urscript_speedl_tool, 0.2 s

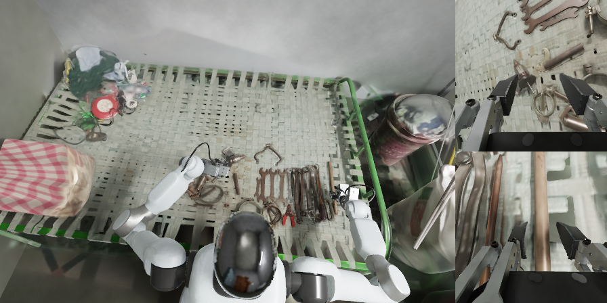R 644 1352 566, 7 78 63, 99 0 -11, 41. L 17 1186 623, 51 78 36, -23 53 -82, 59. Camera 1403, 2 85 53, 100 -2 0

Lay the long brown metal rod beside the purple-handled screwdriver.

speedl(in_tool([0.031, 0.004, -0.079, -0.01, 0.01, -0.02]), a=5) # right
rq_move(140) # right
speedl(in_tool([0.000, 0.000, 0.000, 0.00, 0.00, 0.00]), a=5) # left
rq_move(101) # left
